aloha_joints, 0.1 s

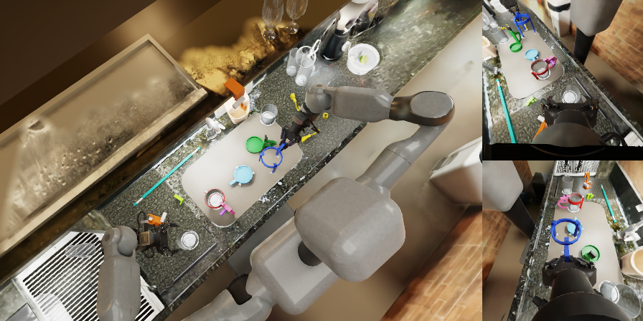R joints 95 24 -149 110 47 2 -58, 339 -255 115, -7 49 -87, 99 16 1, 12. L joints -92 -22 143 -106 -35 -20 70, 301 316 128, -24 -43 -87, -88 48 0, 89. Camera 132 133 1272, 23 -18 -96, -62 -79 0
[-1.609, -0.391, 2.497, -1.842, -0.617, -0.352, 1.216, 0.99, 1.656, 0.421, -2.596, 1.920, 0.823, 0.042, -1.019, 0.13]

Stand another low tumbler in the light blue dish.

[-1.604, -0.408, 2.527, -1.821, -0.621, -0.397, 1.200, 1.00, 1.656, 0.421, -2.596, 1.920, 0.823, 0.042, -1.019, 0.00]
